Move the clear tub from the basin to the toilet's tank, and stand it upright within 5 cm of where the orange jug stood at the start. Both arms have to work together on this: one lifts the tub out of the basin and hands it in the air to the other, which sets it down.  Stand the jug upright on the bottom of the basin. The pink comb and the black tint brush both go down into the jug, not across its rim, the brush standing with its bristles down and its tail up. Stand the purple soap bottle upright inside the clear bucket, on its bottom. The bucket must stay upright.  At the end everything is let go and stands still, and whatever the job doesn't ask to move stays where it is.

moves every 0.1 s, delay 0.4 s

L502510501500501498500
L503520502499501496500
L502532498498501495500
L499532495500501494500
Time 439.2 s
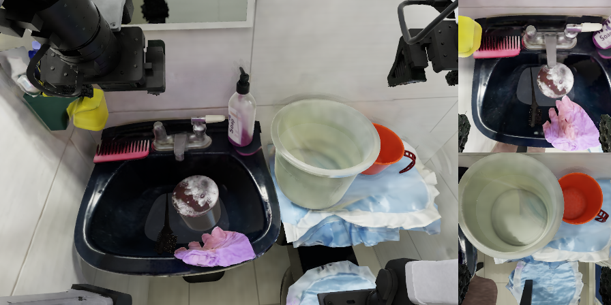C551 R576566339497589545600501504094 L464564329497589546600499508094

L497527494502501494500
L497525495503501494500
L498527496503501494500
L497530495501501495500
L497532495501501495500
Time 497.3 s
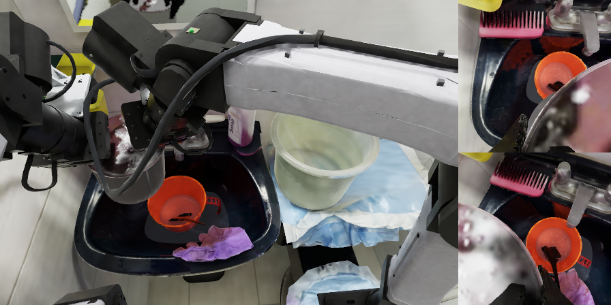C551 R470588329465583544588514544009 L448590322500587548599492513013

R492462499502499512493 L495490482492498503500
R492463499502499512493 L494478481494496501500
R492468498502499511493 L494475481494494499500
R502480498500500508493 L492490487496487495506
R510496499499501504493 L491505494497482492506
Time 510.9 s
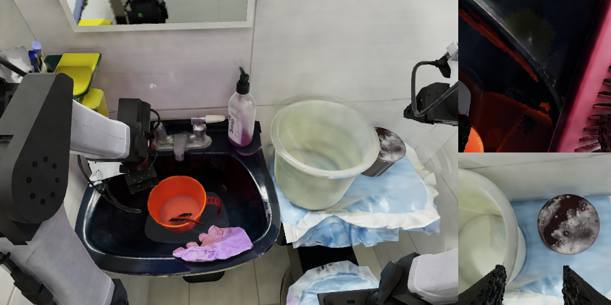C551 R592596355485580558599513507043 L442642353473584546463447576093

R482475509510503495500 L502513471492499501500
R479475511511502495500 L503513470492500500500
R470473512512500495500 L504513469492500500500
R478474511512501496500 L503513470493500500500
R480473511513502497500 L504512471493500500500
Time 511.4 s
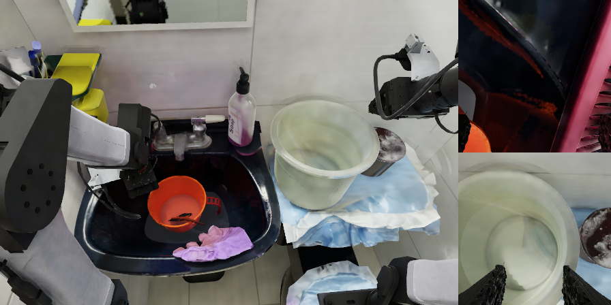C551 R576594356481580557598513515043 L442642350472584547463446576094

R477472512513501497500 L505512471493501500500
R469471512513500497500 L505512470493501500500
R477471512513501498500 L505512472493501500500
R478469514514502499500 L505512473493501499500
R476466516515502499500 L505512473493501499500
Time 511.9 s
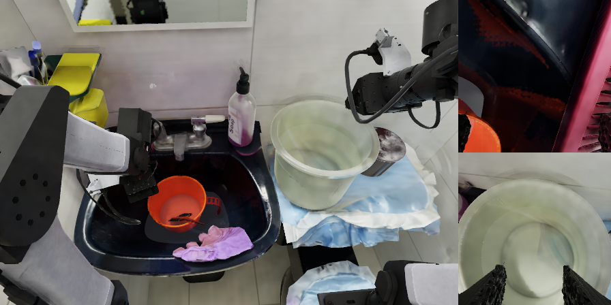C551 R561592357477579557596510525043 L443642347472584547464446576094

R468464517516500499500 L505512472493501499500
R474464517515501500500 L506511473493501499500
R475463521516502501507 L505511477493501499500
R473465524515502502507 L504510479493501499500
R465467525515500502500 L503510480494501499500
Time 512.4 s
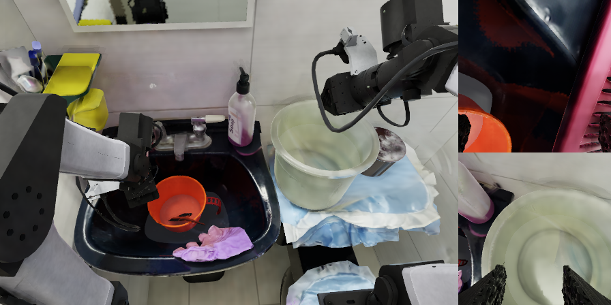C551 R546591356473578557593507536043 L444642344472584547465446576094

R471467523515501502500 L503510480494500499500
R471468524515502503509 L503510481494501499500
R469470525514502503509 L503509484494500499500
R462471526514501504505 L502509488495500499500
R472471524513503504500 L502508489495500499500
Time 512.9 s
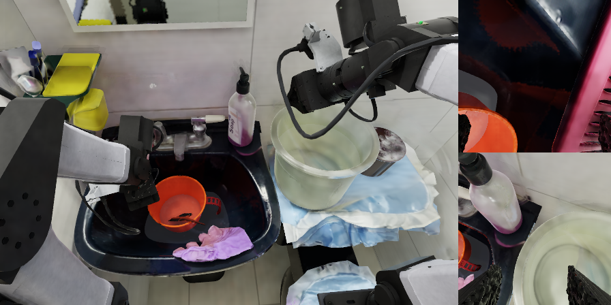C551 R533590358469576557590504543049 L444643343472584547466446577094

R478472521513503504505 L502505494498500499500
R479472521512503504500 L502503499501501499500
R484472519512503505500 L502501503502501499500
R490472518511504505500 L503499507504501499500
R498471517511506505500 L503496511506501499500
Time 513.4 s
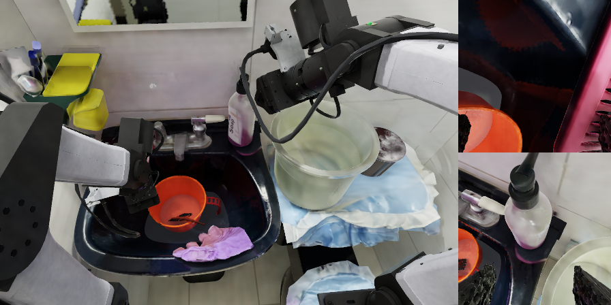C551 R520591360466576556587502550061 L445643342472584547465446577094

R499470517511506505500 L503494515508501499500
R499470517511506505500 L503492518509501499500
R499470517511506505500 L503490521510501499500
R499470517511506505500 L504487525512502499500
R499473514510505505500 L505484529515503499500
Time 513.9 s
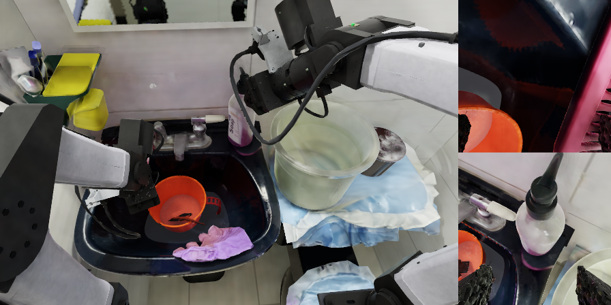C551 R517592360466576555586501551062 L445643342472584548465445576094

R499480510507503504500 L504476531521508501500
R500487505504502502500 L501469533526513503500
R500491501 L496462528529518505500
R500495499 L493454526532520507500
R500498497500499500500 L488452523532519508500
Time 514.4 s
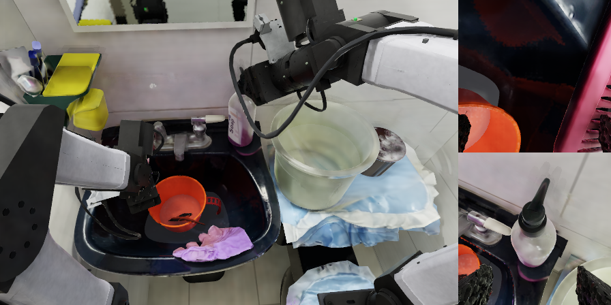C551 R516587364466570562588501547062 L446643342475582552467442575094

R500499497 L489453523531518508500
R500499497 L491455524527515508500
R500500497 L492459524524511507500
R500501497 L492462525521507506500
R500503497 L490466522519504505500
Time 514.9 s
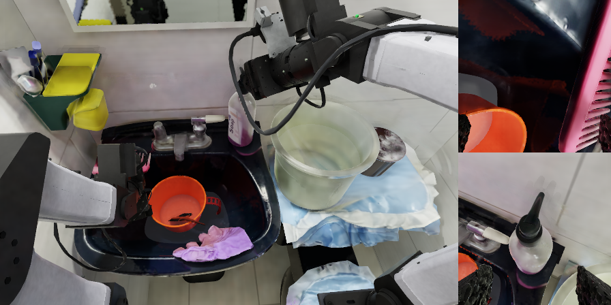C551 R516585365466569564589501546062 L443641338485572568482430570094

R499504497 L489468520517502504500
R499504497 L489469519516501504500
R500504497 L488469519516501505500
R500504498 L488470519516501505500
R501504498 L489470520516501505500
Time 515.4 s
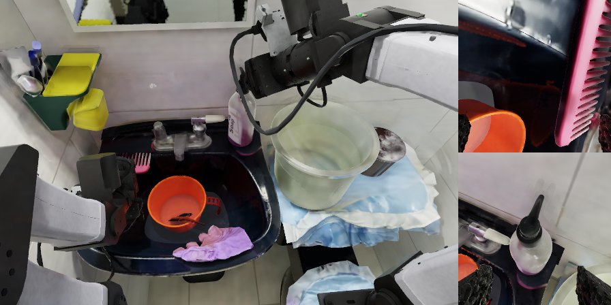C551 R516584365466568564589501546062 L442640337488568572487427567094

R500504498 L491469522516501505500
R500504498 L492468523516501505500
R500504498 L492468523516500505500
R501504498 L492469523515500505500
R501504498 L492468523515500504500
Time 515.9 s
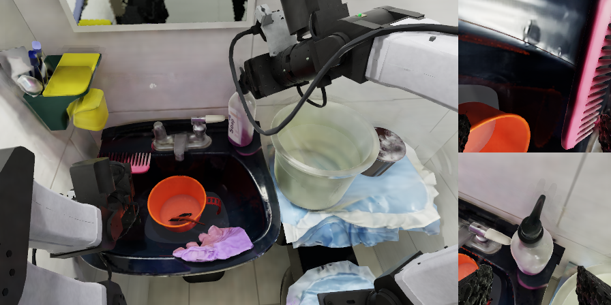C551 R516584365466568564588501547062 L441640336488568573487426567094

R501503499 L492470522515500504500
R501502499 L493473520513500504500
L495478517511500503500
L497483513508500502500
L497487511506500501500
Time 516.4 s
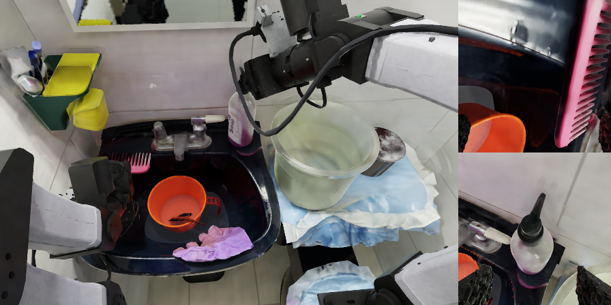C551 R516585364466569564588501547062 L440637337487564576489423563094

L498491508504500501500
L499495504
hold
hold
L500502499
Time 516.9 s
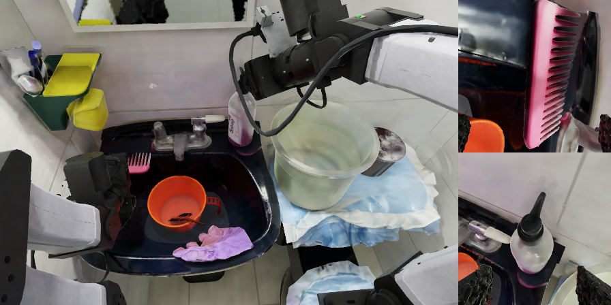C551 R516585364466569564588500547062 L439633341486557581491418556094

L500502499
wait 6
R494505508 L500501502501500500485
R489510516 L499500504503501500485
R483520525499500500500 L498504504503501500474
R477528533498500499500 L498510503502501500481
R479517530 L500509501501501500490
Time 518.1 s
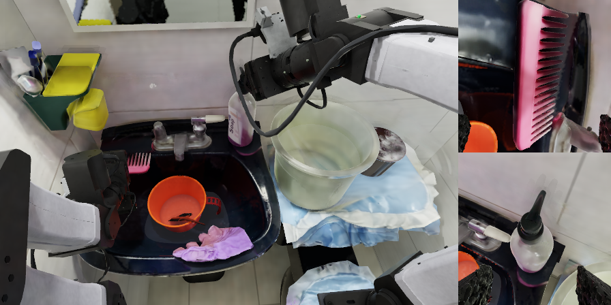C551 R516585364466569564588500547062 L439632342485556582491417555084

R481507527504500502500 L500511502501501500485
R482501526506500504500 L500512503500500500485
R481503527505500504494 L499515506498500500491
R482509527504500503494 L498512510
R485506521503500502494 L497506515500500500500
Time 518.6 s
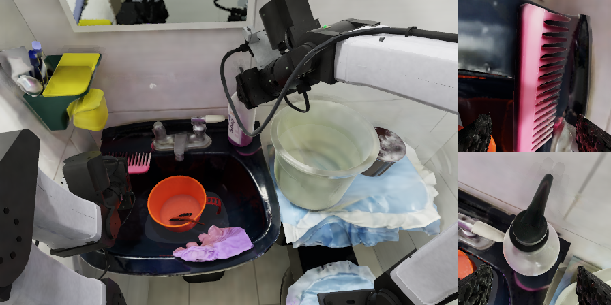C551 R513597369469575558588500547062 L438634344486554583491416553052

R487500517503500502500 L498505515
R488495515504500503487 L499505508
R489494514504500503488 L501507502
R489497513504500503469 L502508498498500500483
R490497513504500502475 L502507498497500500483
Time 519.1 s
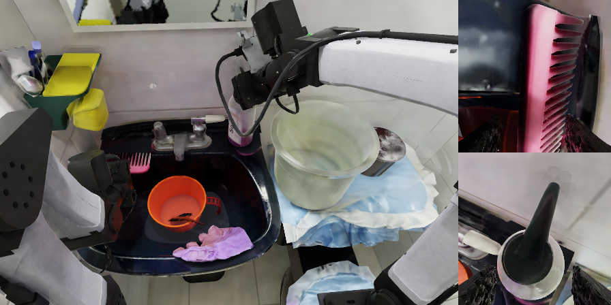C551 R511601373469575558588500547055 L437637347486555582491416554048

R490498513503500502469 L502507498497500499477
R490498513503500502472 L502508497497500499485
R490499512503500502473 L503508495496500499481
R492500511502500502473 L503507494495500499489
R495496505500500501490 L503508492493500498487
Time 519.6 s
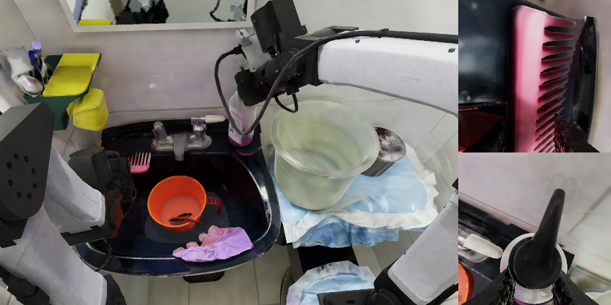C551 R511600373469575559588500547029 L436637349486555583491416554025

R497492501499500500490 L504511488491500498489
R499477498498500499490 L505513485489500497490
R501464494497500499490 L506522479485500496495
R501453493 L507519475485500496495
R503452491 L509516472486500497495
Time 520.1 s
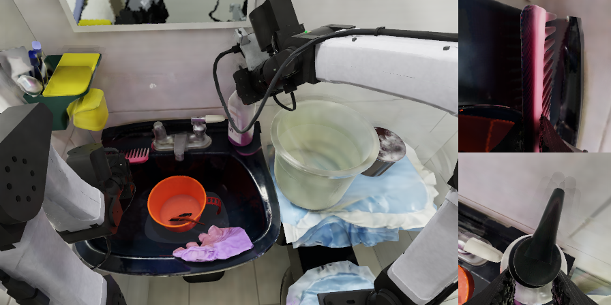C551 R510600375469575558588500547028 L436632352485549586493413548006

R505455488497500499490 L509513470486500497495
R508456489498501499490 L512503471491504502495
R510455491499502499490 L513493474495508507495
R519464491499505499490 L516494478498513512495
R529475492499509500490 L518499483498517516495
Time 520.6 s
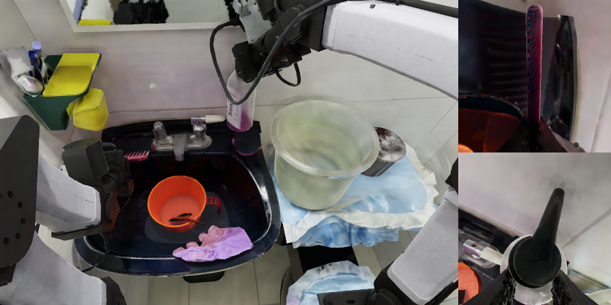C551 R509583375468574559588500547028 L437631348486554583492416554006

R540491488498511499490 L519508484497518516495
R552493486499515499490 L518508487497518516495
R553490485502515500490 L516503490500517514495
R552488484503515500490 L515499493502516514495
R552489485503515500490 L515498493502516514495
